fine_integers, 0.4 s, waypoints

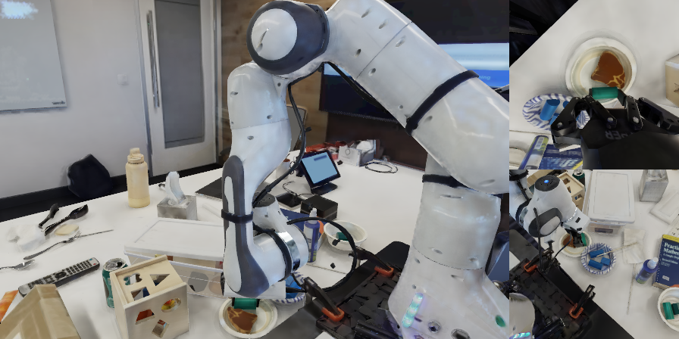R 385 114 27, 19 -9 -98, 65 76 6, 60. Camera -105 556 632, 69 -65 -33, -68 -74 3
38503,11407,2702,10303,27434,-204,5981

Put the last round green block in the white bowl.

36320,10934,10052,10333,27487,-209,1981
